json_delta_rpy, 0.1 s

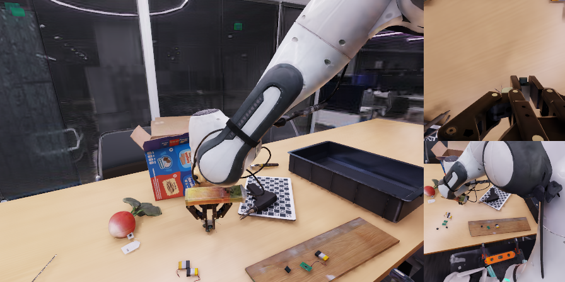R 554 245 67, 1 -2 -100, 44 90 -1, 18. Camera 106 480 506, 83 -46 -32, -49 -87 -2

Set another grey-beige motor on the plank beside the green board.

{"arm": {"position": {"x": -12.8, "y": -7.4, "z": 1.2}, "rotation": {"roll": 0.1, "pitch": 0.0, "yaw": -0.1}, "grip": 0.00}}
